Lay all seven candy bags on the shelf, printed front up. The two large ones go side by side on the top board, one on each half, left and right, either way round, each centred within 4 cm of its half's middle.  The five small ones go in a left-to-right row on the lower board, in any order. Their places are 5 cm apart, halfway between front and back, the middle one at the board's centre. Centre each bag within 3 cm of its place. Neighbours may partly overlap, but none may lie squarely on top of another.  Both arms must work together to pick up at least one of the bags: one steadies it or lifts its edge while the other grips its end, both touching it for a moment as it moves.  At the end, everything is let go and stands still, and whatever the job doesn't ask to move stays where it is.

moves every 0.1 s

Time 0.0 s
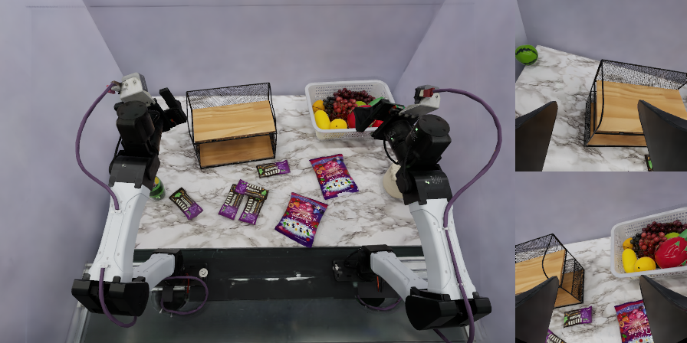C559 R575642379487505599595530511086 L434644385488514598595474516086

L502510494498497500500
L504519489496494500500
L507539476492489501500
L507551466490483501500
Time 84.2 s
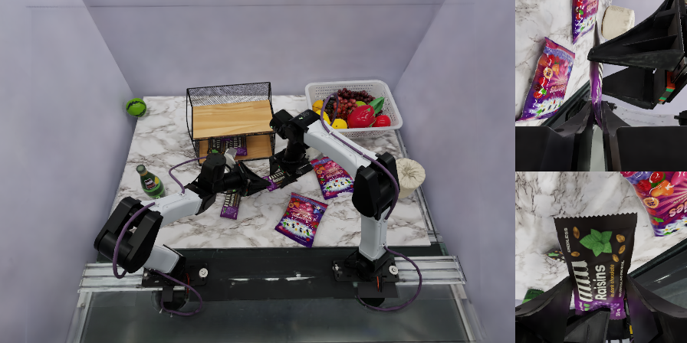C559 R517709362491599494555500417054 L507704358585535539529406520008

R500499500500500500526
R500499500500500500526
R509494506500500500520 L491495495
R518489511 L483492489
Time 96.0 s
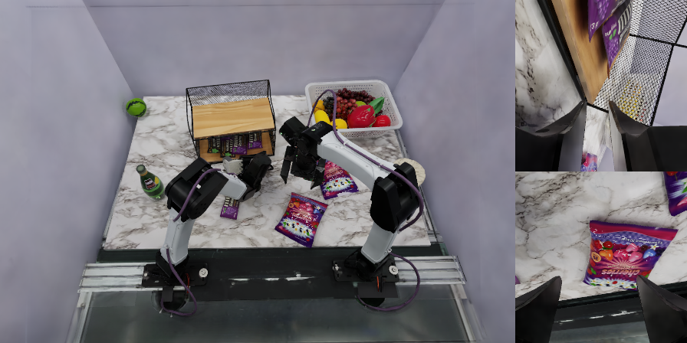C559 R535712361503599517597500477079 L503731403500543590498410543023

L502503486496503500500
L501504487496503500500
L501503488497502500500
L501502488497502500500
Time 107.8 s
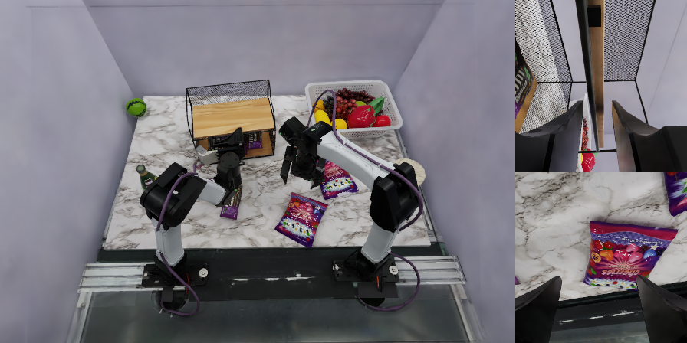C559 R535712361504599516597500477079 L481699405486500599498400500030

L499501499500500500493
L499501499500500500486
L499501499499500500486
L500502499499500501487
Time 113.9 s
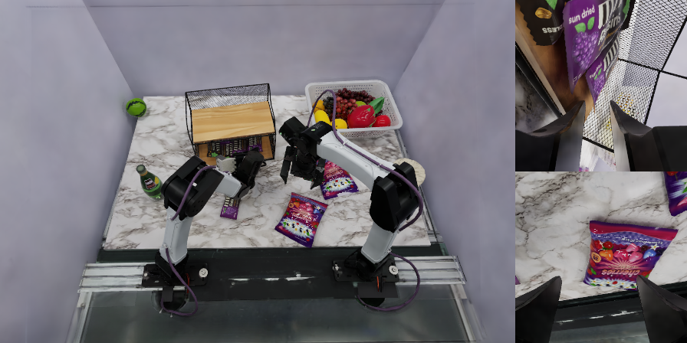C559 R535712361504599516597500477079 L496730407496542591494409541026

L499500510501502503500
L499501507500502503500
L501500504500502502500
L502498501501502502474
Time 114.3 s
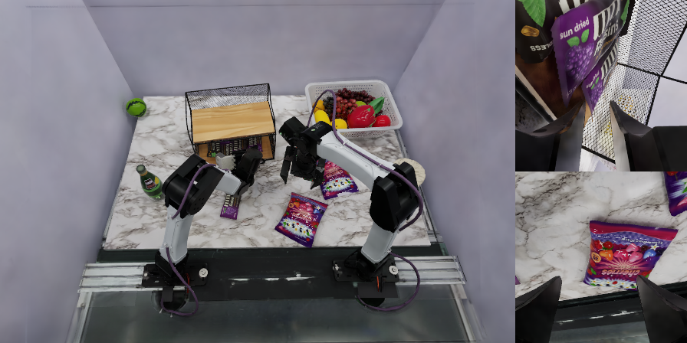C559 R535712361504599516597500477079 L496731409496542591494409542021

L502498499501502502474
L502499499501502502484
L501499498501501502494
L502497497503501502494
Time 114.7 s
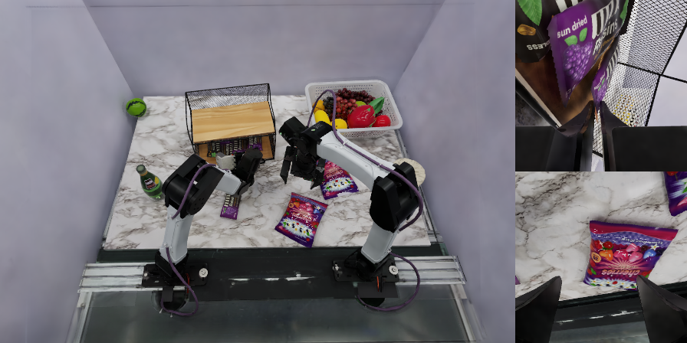C559 R535712361504599516597500477079 L496731409497542591495409542006

L503494495505501502495
L504493494507501501495
L504491492508500500495
L506489492510499500495
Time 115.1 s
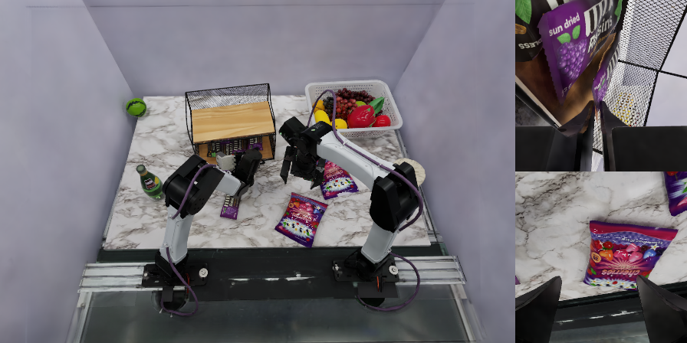C559 R535712361504599516597500477079 L496729409497538592497408538006

L507488491510498500495
L511492491508498500495
L513496491506497500495
L512500493502497500495
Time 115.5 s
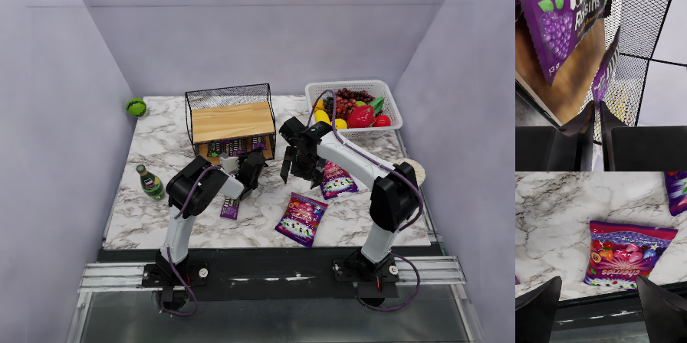C559 R535712361504599516597500477079 L500728407497533594498406533005

L511501495500497500495
L509498498499497499495
L507498499497497498495
L505502498495497498495
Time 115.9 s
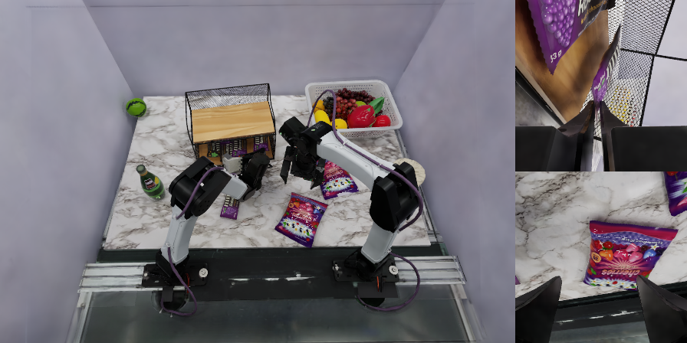C559 R535712361504599516597500477079 L502729407496535594499406535005

L504505496494498498495
L504504496494498497495
L505503495494498497495
L505500496496499497495
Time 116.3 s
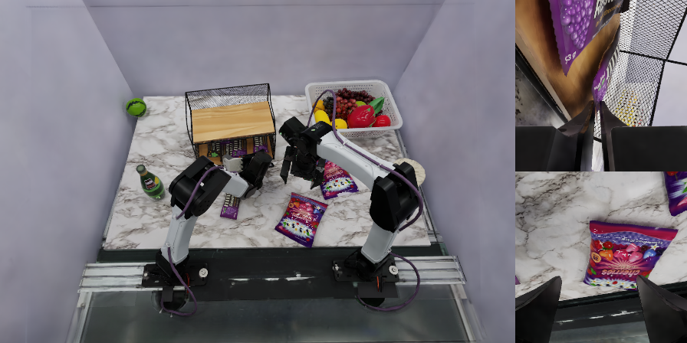C559 R535712361504599516597500477079 L502731407494540592498408540005

L506498496498500497495
L505498495
L505498495
L504498495
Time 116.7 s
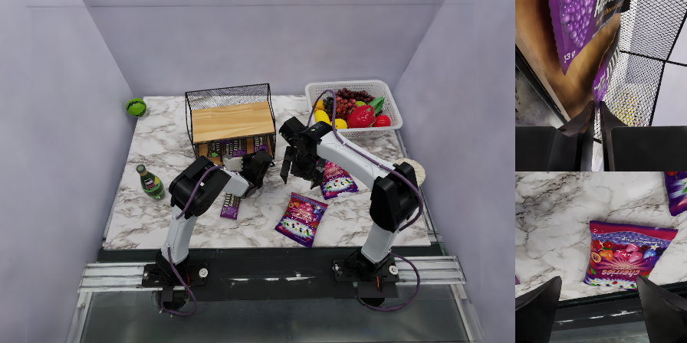C559 R535712361504599516597500477079 L502731407494540591497408540005

L505498495
L504498495
L504498495
L503498496
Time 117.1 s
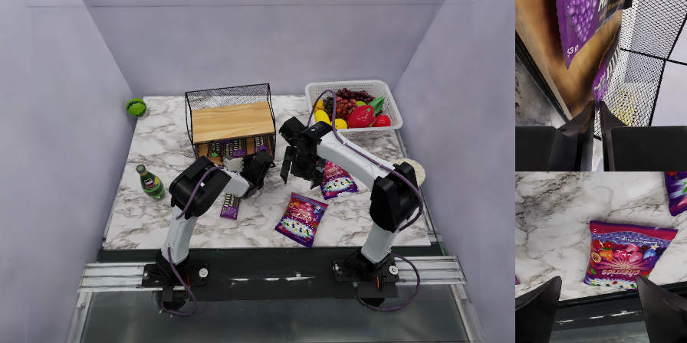C559 R535712361504599516597500477079 L503731407495541591495409541005

L501498497
L501499499
hold
hold
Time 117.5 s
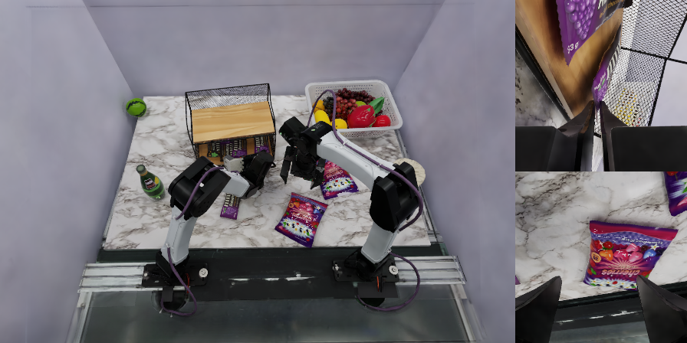C559 R535712361504599516597500477079 L503731406495541591496409541005

hold
L500499500500500500521
L500500500500500500521
L500500500500500500519
L499499501
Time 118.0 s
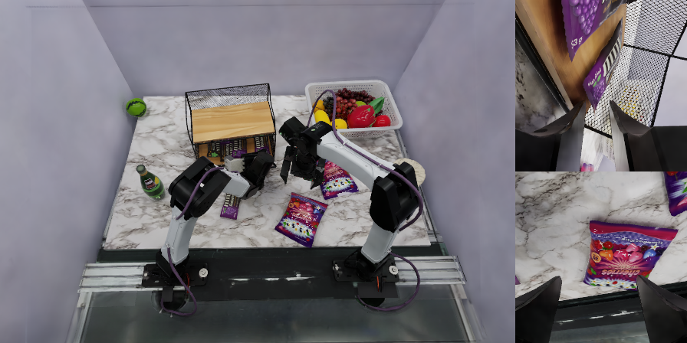C559 R535712361504599516597500477079 L504731405496542590497409542025

L498499491501500500500
L499499481500502500500
L499499475500503500500
L499498475499503499500
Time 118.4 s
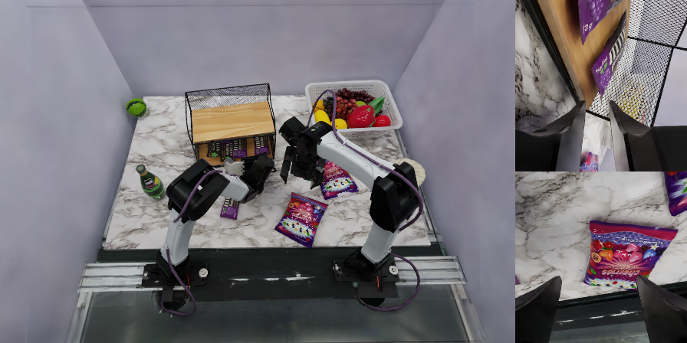C559 R535712361504599516597500477079 L504731400498543590499410543025

L494491477499506498500
L489484477499508497500
L480473463498515496500
L476463451498521495500
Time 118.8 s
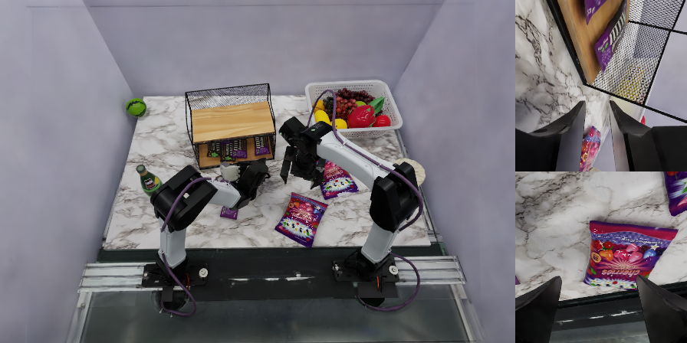C559 R535712361504599516597500477079 L502725390510545589500411545025

R491501499 L469461437497527495508
R481501498 L466463431497531495508
R461502496500500499500 L466473424496534496524
R443502494 L468484418495536497519
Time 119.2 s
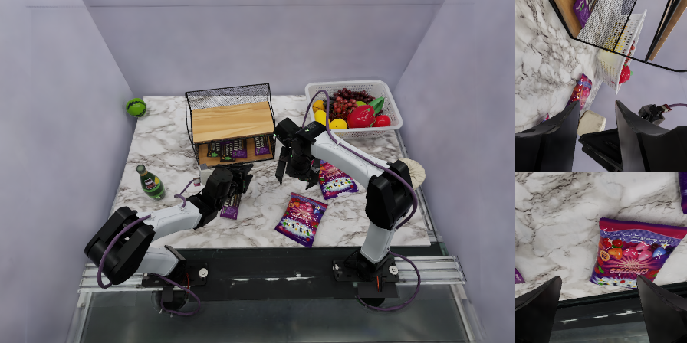C559 R528713361503599516598501478079 L490707370537540584502409542044

R428503492 L472493415494536498524
R424504492501502498500 L476500414493536499511
R425506494501504497500 L482509421492533501507
R427508495501504497500 L486516428490530502500
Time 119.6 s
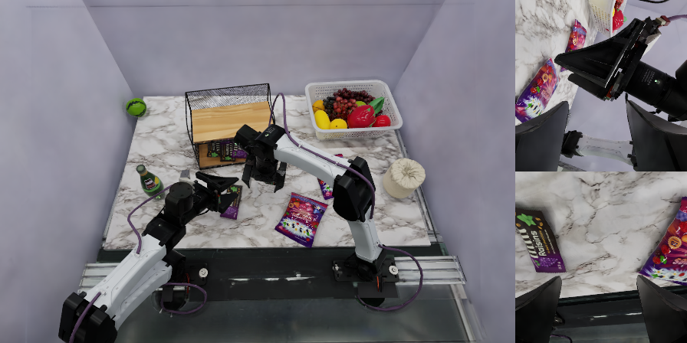C559 R501714359500599517598503482079 L481695348562531573506406535062

R437513493500504497500 L493524442488525504500
R447516490500503496500 L496525454488520503500
R467523489499503496500 L500522470490514503500
R480527490499502495500 L501517482493509502500
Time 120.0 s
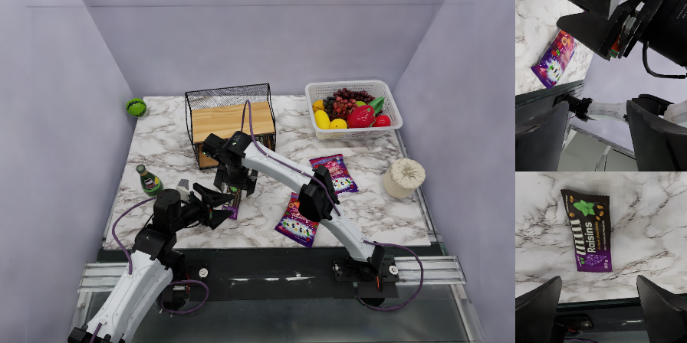C559 R481720357499599517598504482079 L479698336572536559513409539062

R496526494499502495500 L501513491495505502500
R498522500500502497500 L500510497497503501500
R499514503502502498500 L500508499498502501500
R500510502 L500507501
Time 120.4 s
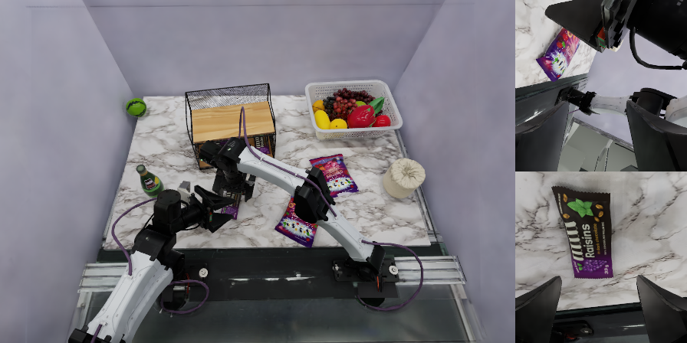C559 R480725355502599515598501481079 L479699334574537556515410540062

R501509502 L500508502
R501508501 L500507502
R502508501 L500504502
R502508501
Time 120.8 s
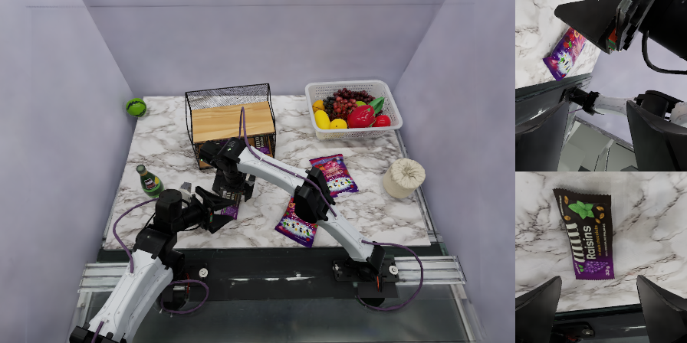C559 R480726356502599516598501480079 L479702334574540554516411543062

R502507501 L500497502
R501505500 L500497502
R499502500 L500498501
hold
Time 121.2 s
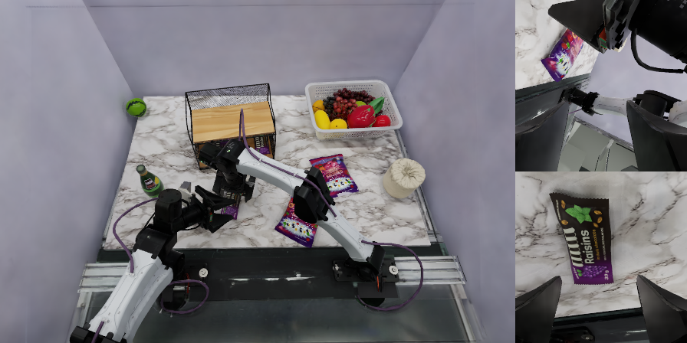C559 R481727356504598517598500480079 L479701334574539555516411542062

hold
hold
hold
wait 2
R496505502499499501495
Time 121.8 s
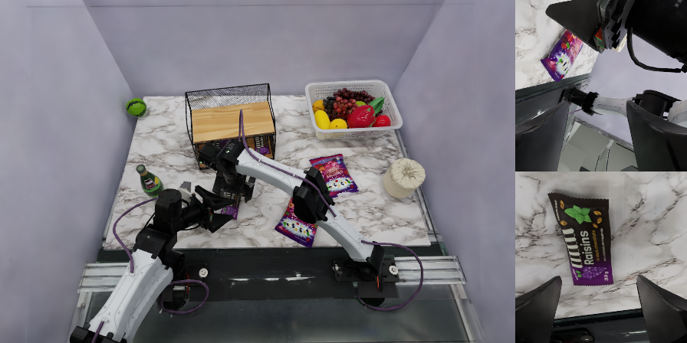C559 R481727356504598517598499480079 L479701334574539555516411542062

R491511504500498501495
R489514505500497501495
R487512506500496502500
R489512505500496502500
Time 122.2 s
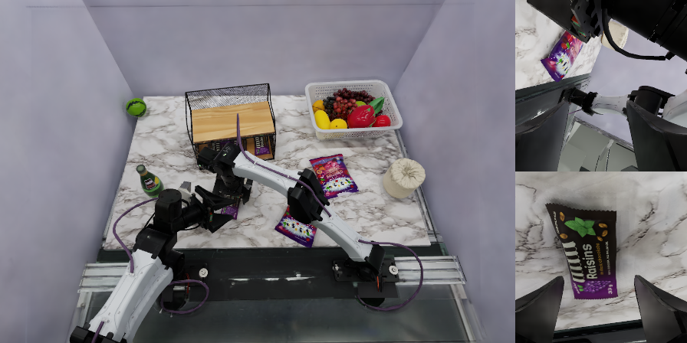C559 R479734357506599516598497480074 L479701334574539555516411542062

R491513503501496503500
R494512501501496503500
R496512501500497503500
R496506501501497503500
